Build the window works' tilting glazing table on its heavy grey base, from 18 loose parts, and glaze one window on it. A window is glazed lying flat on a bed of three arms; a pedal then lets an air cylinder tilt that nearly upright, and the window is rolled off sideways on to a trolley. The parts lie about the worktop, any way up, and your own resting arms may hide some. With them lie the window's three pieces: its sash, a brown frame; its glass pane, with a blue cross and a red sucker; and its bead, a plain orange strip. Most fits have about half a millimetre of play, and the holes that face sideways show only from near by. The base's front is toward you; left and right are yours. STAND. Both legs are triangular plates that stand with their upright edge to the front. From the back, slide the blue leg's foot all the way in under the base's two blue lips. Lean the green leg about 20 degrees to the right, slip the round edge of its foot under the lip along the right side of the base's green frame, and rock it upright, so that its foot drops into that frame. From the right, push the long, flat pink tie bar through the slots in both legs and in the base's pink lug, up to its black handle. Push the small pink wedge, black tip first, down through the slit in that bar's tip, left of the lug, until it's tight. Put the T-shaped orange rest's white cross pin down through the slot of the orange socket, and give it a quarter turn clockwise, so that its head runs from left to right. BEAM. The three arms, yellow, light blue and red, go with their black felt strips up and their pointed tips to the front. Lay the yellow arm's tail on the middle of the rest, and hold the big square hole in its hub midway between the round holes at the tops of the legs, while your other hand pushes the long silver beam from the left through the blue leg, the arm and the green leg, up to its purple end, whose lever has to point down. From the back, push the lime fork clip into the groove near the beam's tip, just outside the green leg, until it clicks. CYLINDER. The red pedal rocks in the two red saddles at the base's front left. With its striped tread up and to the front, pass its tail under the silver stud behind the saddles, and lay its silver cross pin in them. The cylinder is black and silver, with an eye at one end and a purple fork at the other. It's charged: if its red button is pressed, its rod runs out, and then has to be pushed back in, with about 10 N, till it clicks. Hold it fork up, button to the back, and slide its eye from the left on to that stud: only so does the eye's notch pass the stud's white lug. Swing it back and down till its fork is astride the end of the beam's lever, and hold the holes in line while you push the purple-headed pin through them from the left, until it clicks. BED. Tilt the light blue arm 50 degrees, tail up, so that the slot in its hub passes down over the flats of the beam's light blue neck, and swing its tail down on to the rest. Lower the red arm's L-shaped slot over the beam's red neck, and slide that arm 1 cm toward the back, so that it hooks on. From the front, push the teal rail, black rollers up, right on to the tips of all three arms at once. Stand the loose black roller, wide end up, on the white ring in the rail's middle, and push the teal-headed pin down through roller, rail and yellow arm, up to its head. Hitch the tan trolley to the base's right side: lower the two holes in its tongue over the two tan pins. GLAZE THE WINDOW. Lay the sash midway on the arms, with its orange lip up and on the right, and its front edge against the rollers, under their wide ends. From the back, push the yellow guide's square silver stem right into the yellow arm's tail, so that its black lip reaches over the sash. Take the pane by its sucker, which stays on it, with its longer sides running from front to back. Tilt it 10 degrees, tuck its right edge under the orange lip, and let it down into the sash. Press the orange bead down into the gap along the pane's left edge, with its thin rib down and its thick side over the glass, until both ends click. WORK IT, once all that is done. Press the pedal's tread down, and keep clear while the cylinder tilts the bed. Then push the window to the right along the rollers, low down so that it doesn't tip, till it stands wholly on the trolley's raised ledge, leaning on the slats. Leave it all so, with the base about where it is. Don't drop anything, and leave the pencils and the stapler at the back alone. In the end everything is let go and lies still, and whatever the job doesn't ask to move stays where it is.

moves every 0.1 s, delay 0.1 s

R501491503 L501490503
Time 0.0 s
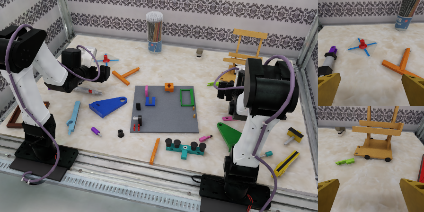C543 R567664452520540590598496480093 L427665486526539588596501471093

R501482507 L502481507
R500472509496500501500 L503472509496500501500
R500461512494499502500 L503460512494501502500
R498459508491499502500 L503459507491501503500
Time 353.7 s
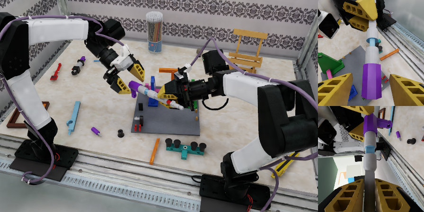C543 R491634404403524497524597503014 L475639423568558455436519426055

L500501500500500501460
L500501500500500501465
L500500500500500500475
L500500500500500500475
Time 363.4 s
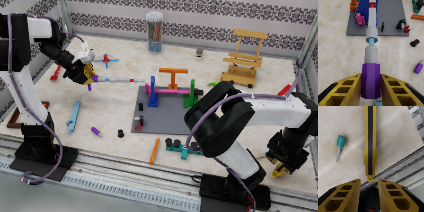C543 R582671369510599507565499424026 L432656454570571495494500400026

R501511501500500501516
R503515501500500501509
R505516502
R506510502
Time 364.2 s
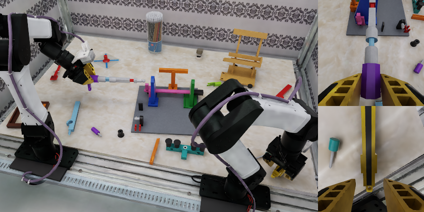C543 R583677369510599507565499424042 L432656454570571495494500400026

R501509501
R500508501
R500508501
R501508502
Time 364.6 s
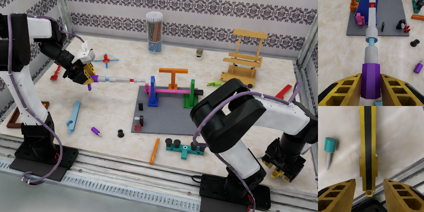C543 R583679369510599507564499424042 L432656454570571495494500400026

R500507502
R500505501
R500503501
R500502501
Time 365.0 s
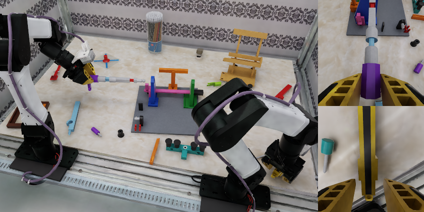C543 R583681369511599507564499423042 L432656454570571495494500400026

R499502501
R499502501
R499502501
hold
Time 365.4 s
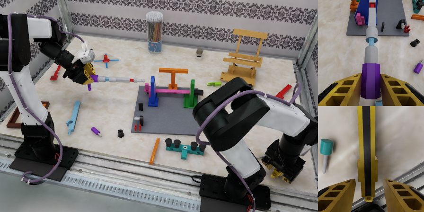C543 R583681369510599507564499423042 L432656454570571495494500400026

hold
R499500501500499501460
R499500501500499501460
R499500500500499501482
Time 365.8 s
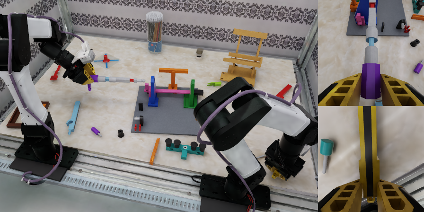C543 R583681369510599507565499424018 L432656454570571495494500400026

R500499500500500500483
R500499500500500500483
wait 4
R500490500 L504500500
R500481500 L507500499
R498470499500500502490 L510500500
R495461499499500503490 L510500501
R498456504499498502490 L506500504
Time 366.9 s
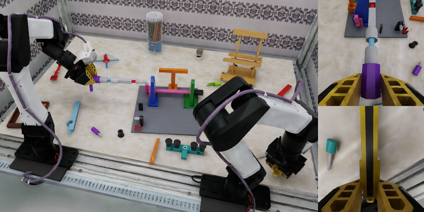C543 R584675370509599507565500424018 L434656453570571494492499400026

R498455508499496502490 L503500504
R499461509499496502490 L501500505
R500464514499497502490 L500500504
R499466519498498502490 L500500504
